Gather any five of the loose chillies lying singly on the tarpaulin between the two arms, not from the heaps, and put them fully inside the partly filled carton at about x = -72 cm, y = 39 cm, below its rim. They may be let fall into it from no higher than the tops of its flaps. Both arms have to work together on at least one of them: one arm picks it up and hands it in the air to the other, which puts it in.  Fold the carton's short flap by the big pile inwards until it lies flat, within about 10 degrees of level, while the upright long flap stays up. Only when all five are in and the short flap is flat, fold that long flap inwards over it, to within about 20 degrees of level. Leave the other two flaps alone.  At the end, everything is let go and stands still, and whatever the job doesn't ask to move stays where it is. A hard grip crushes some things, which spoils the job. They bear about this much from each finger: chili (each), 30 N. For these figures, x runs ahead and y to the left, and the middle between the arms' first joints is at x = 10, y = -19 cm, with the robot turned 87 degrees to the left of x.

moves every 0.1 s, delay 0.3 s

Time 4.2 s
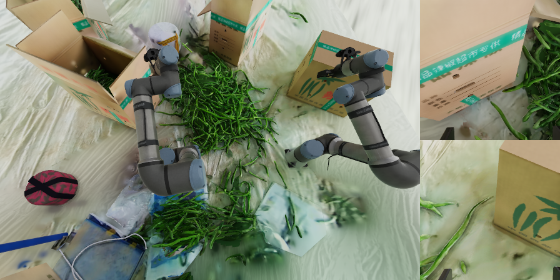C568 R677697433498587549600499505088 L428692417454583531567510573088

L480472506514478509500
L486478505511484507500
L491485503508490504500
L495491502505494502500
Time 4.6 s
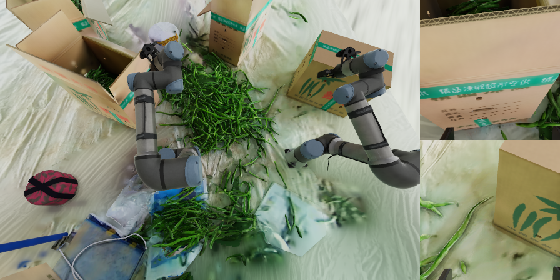C568 R677697433498587549600499505088 L421684419438574527545505589088

L498495501503497501500
L499497501
hold
hold
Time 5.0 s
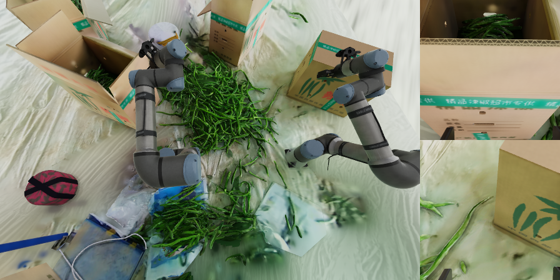C568 R677697433498587549600499505088 L419681420433570526537500593088

hold
hold
hold
hold
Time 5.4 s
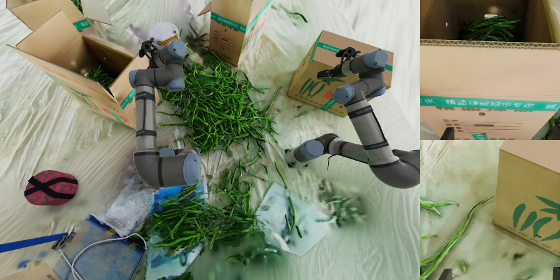C568 R677697433498587549600499505088 L419680420433569526536500593088

hold
L497498504499500500460
L494495509499500500460
L491493513499500500460
L488492515
L487491517500500500460
L487490517500500500470
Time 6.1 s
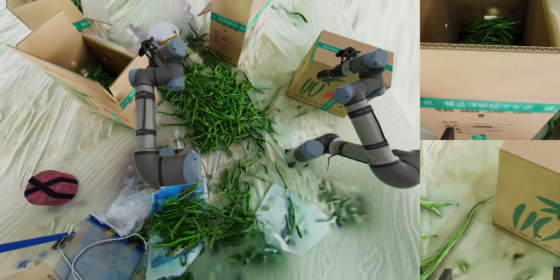C568 R677697433498587549600499505088 L418679421433569526536500593078

L487490518500500500484
L487490518500500500485
L489492514500500500491
L488493513
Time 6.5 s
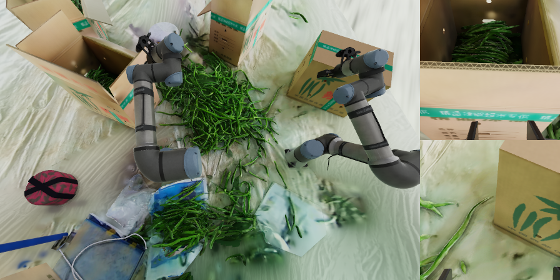C568 R677697433498587549600499505088 L415677425433569526536500593042

L486494512499500498500
L484494512
L482494512499500497500
L481494512499500497500
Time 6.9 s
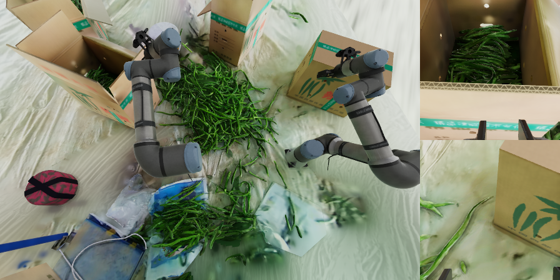C568 R677697433498587549600499505088 L412675429433569526536500593033

L480494512499500497500
L480494513498500497500
L480494513498500497500
L479496512498500496500
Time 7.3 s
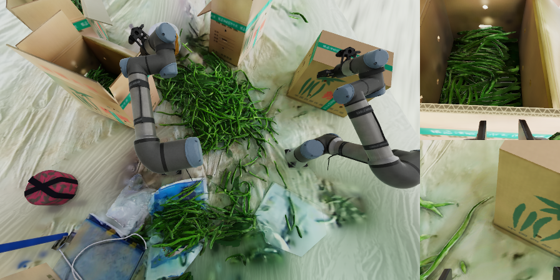C568 R677697433498587549600499505088 L408674432434571525536500593033

L479499511498500496500
L478501511498500495500
L478502510498500495500
L478502510498500495500
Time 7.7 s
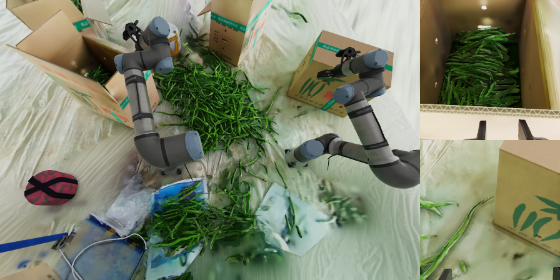C568 R677697433498587549600499505088 L403672435436573524536500593033

L478503510498500495500
L478503510498501496500
L477503510498501496500
L482502508499500497500
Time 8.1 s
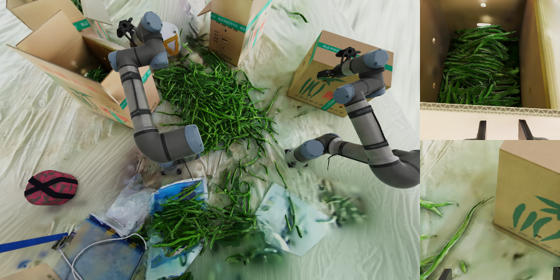C568 R677697433498587549600499505088 L398672437439576523536500593033

L483504508499500497500
L483506508499500496500
L482509508499500496500
L481510508498500495500
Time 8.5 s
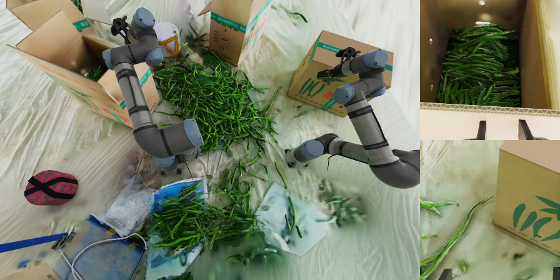C568 R677697433498587549600499505088 L393673440442578523536500593033

L481511509498500495500
L480512509498500495500
L480512509498500496500
L480512509498500496500
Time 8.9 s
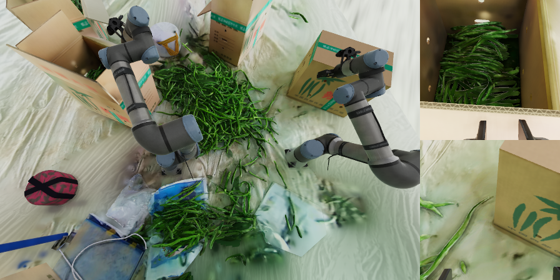C568 R677697433498587549600499505088 L388675442444580522536500593033

L485509507498500497500
L486511507499500496500
L487513506499500496500
L486516506498500496500
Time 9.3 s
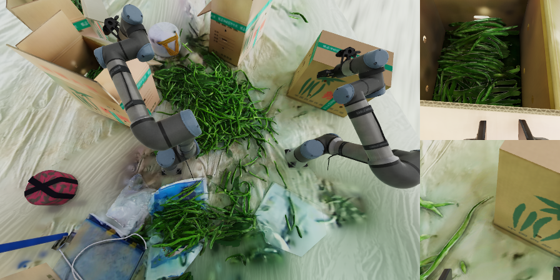C568 R677697433498587549600499505088 L384677444447582520536500593033

L485517507498500496500
L485518507498501496500
L485518507498501496500
L485519507498501495500
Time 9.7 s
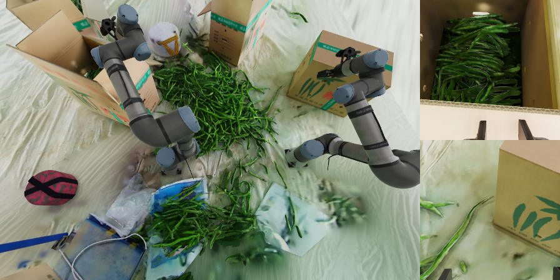C568 R677697433498587549600499505088 L381680445450584519536500593033

L485519507498500495500
L488515506499500496500
L490516505499500496500
L491517505499500496500
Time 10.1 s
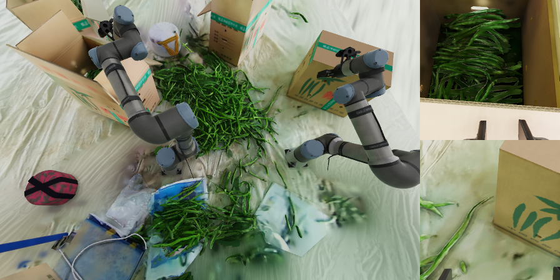C568 R677697433498587549600499505088 L377685447453586518537500593033

L491519505498500496500
L491522505498500495500
L491524504498500495500
L491524504498500495500
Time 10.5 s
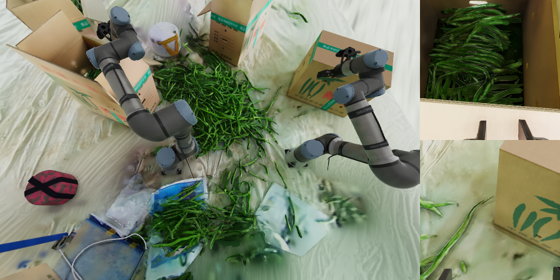C568 R677697433498587549600499505088 L374688449455588517536500593033

L491525504498500495500
L491524504498500495500
L492520504498500496500
L495517502499500497500
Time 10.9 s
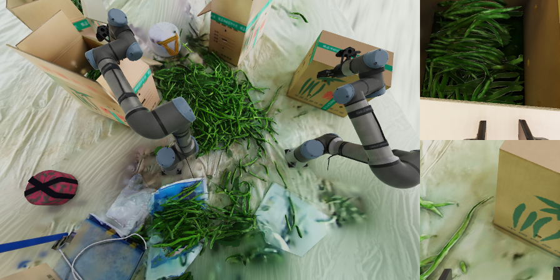C568 R677697433498587549600499505088 L372693450459590516536500593033

L497515501
L499513500
L499511500
L500509500
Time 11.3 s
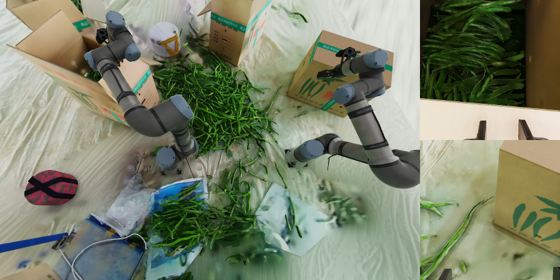C568 R677697433498587549600499505088 L371698451461591515536500593033

L500506500
L500504500
L500503500
L500496500
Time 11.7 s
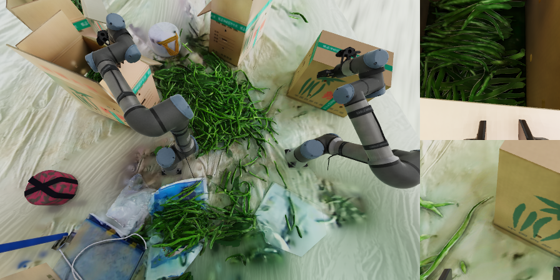C568 R677697433498587549600499505088 L370700451462591515536500593033

L500490500
L500484499
L500478500
L500476500
L500475500
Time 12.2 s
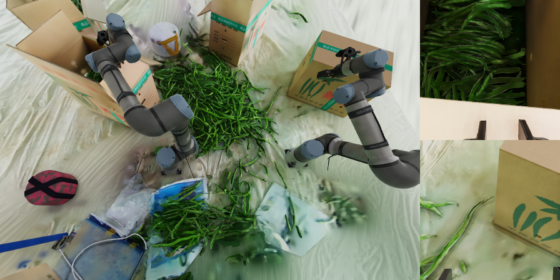C568 R677697433498587549600499505088 L370699451462591515536500593033

L500476500
L500475500
L500475500
L500475500
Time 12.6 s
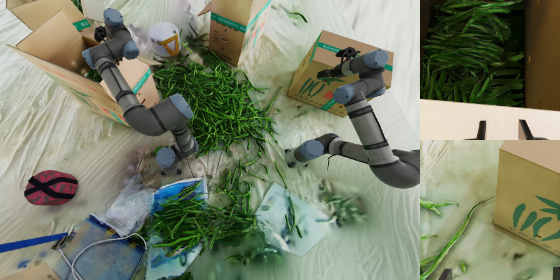C568 R677697433498587549600499505088 L370694451462591515536500593033

L500475500
L500474499
L500474499
L500475499
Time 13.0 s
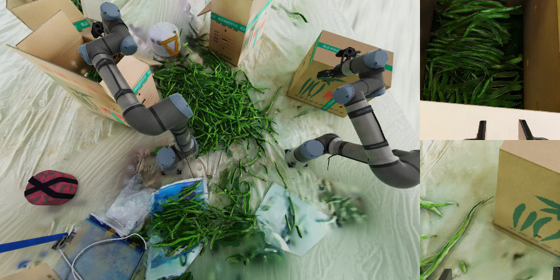C568 R677697433498587549600499505088 L370688451462591515536500593033

L500481500
L500487500
L500493500
L500496500
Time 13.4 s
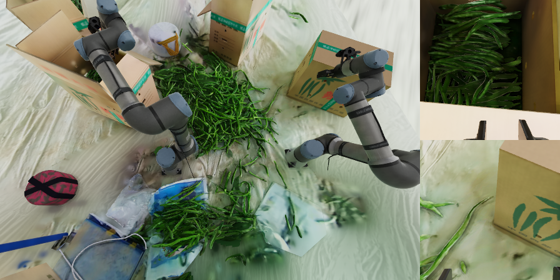C568 R677697433498587549600499505088 L370682451462591515536500593033

L500498500
hold
hold
hold
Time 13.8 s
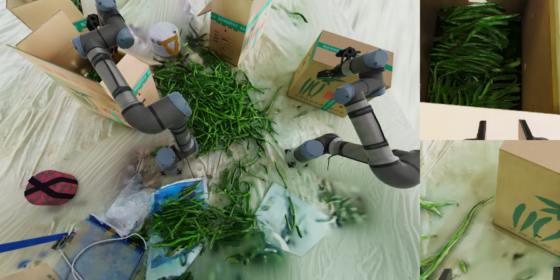C568 R677697433498587549600499505088 L370680451462591515536500593033

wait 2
L504502502499501500500
L515506509499504499500
L533514519498509499500
L557523530497515498500
L583534540497521497500
L610543547496527496500
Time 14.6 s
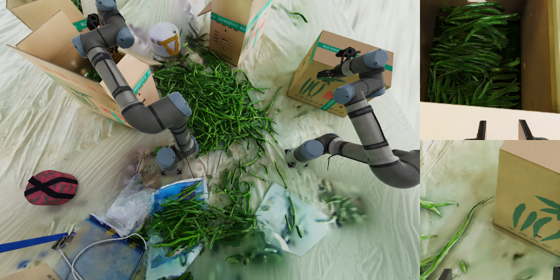C568 R677697433498587549600499505088 L372681452462591515538500593033

L592536537496523497500
L613543537495527497500
L635550533494532497500
L612541525496526497500
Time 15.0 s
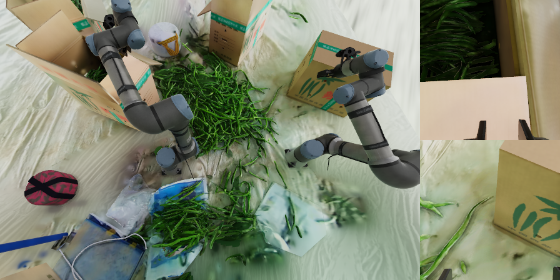C568 R677697433498587549600499505088 L392689462468593519554502584033

L638550519495532497500
L604538511496524498500
L634548503495530497500
L603537499496523498500
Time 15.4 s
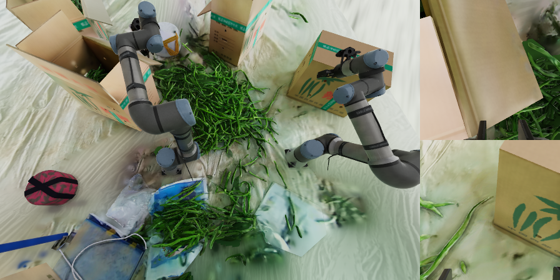C568 R677697433498587549600499505088 L420699469475594522572503569033

L636549488494530498500
L606538487495524499500
L638550472494532498500
L607539475495525499500
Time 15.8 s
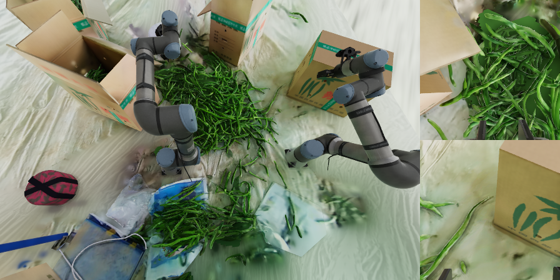C568 R677697433498587549600499505088 L449709470482596523586504552033

L638551455494533499500
L606540462495525499500
L633551438493533499500
L601540449495525499500
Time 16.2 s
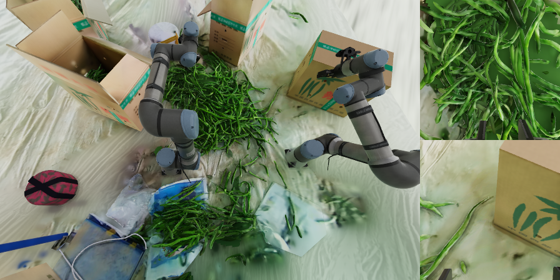C568 R677697433498587549600499505088 L478719465488597522595505530033

L625551423493533500500
L594539437495525500500
L614550410494533500500
L585538428495525500500
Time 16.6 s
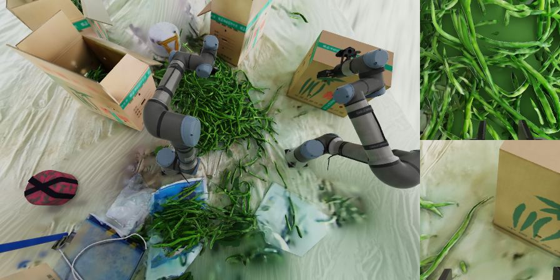C568 R677697433498587549600499505088 L507730452494598520600505506033

L600548399494532501500
L574537420495525501500
L585546392494531501500
L562535416495524501500
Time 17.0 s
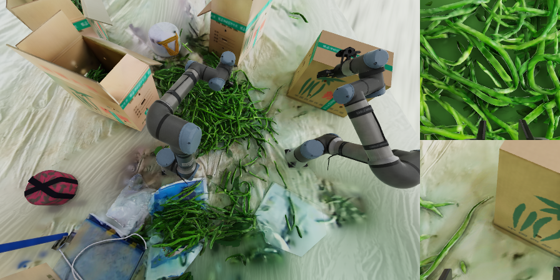C568 R677697433498587549600499505088 L531741434499599516598504481033

L569544390494530501500
L550533414496523501500
L553540390495528502500
L550545373494531502500
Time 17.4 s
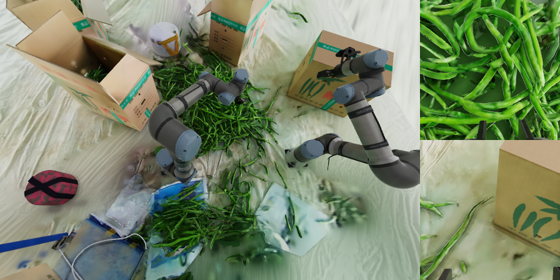C568 R677697433498587549600499505088 L550750411501599512591504459033

L539537394495526502500
L534539384495528502500
L526539382495528502500
L519538381495528502500
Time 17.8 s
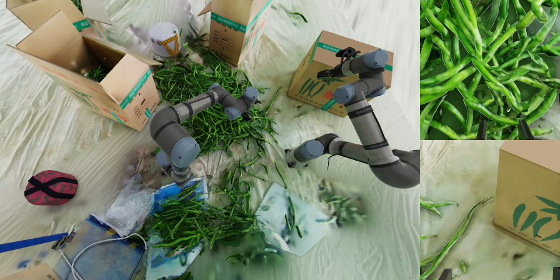C568 R677697433498587549600499505088 L563760385502600507579503439033

L512536387496526502500
L506530404496522502500
L502522429497517502500
L500515454498511502500
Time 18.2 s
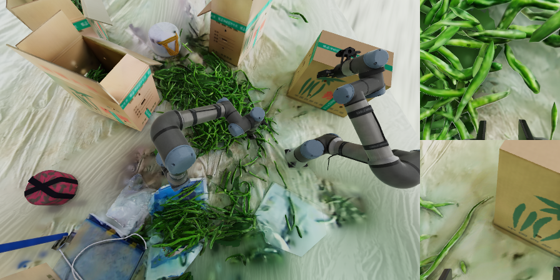C568 R677697433498587549600499505088 L569769357501600502563501422033

L499509473499506501500
L499505486500503501500
L499503493
L499502497
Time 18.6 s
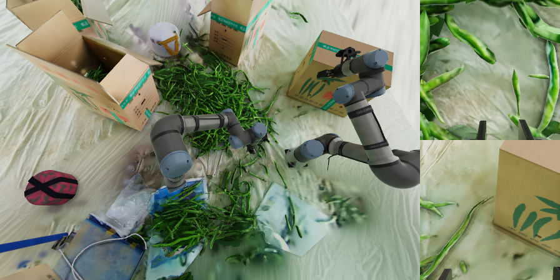C568 R677697433498587549600499505088 L570774341500600500552500415033

L499501498
hold
hold
hold
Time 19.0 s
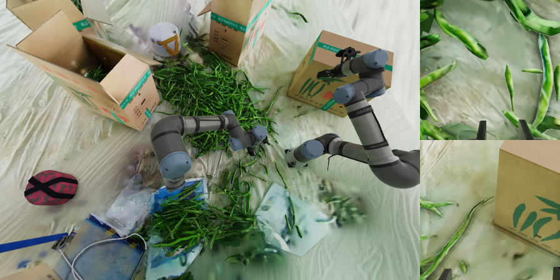C568 R677697433498587549600499505088 L570774339500600500551500414033

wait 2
L516513488500502499500
L543541462500505499500
L556556446500507500500
L550549452500506500500
L535536464500505500500
L520521479
L510510489
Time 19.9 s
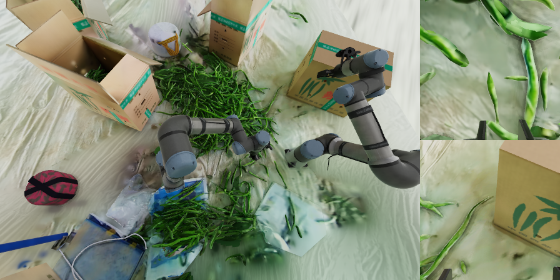C568 R677697433498587549600499505088 L579783331500600500548501412033

L505504495
L503502498
hold
hold
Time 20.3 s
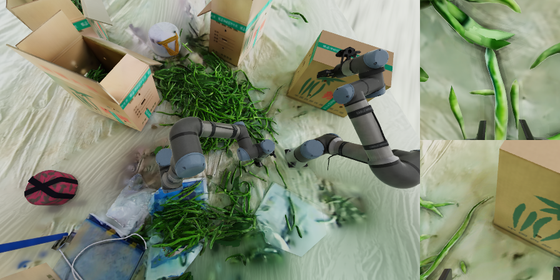C568 R677697433498587549600499505088 L583788326499600500546501411033

hold
hold
hold
hold
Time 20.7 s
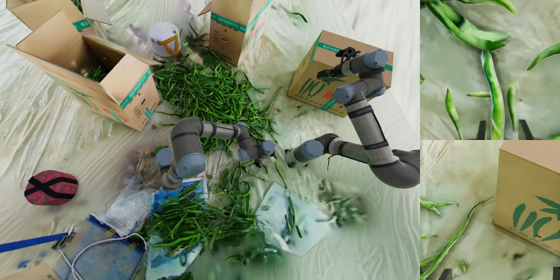C568 R677697433498587549600499505088 L584789325500600500545501411033

L499505501
L499511502
L499517502500499500500
L499522502
L499523501
L499523500
L499521500
L499518500
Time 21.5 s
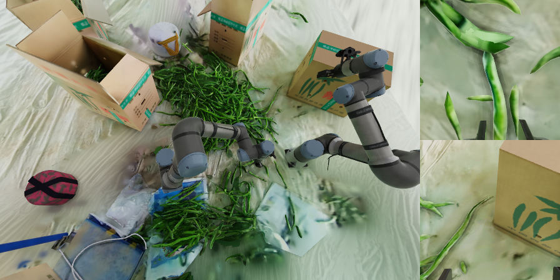C568 R677697433498587549600499505088 L584792326500600501546500411033

L499515500
L499512500
L499509499
L499506499
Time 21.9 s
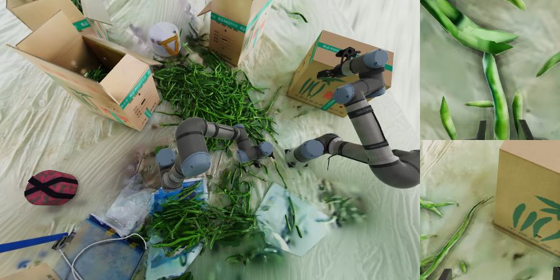C568 R677697433498587549600499505088 L584797326500600501546500411033

L499505499499500500482
L499504499499500500482
L499503499499500500482
L499502499
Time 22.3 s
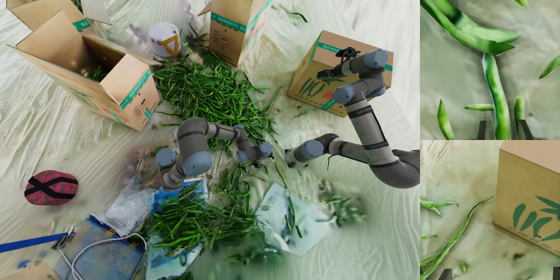C568 R677697433498587549600499505088 L584799326500600501546500411033

L499501500500500500491
L500501500
L497496498
L494490497
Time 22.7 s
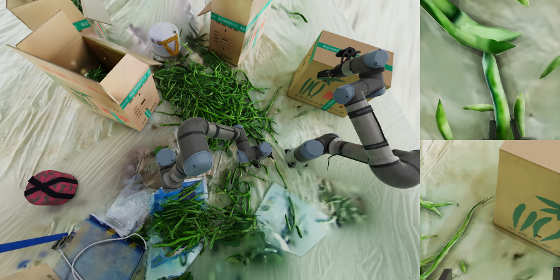C568 R677697433498587549600499505088 L584799326500600500546500411015

L494490497
L495484497
L497481498
L498478499
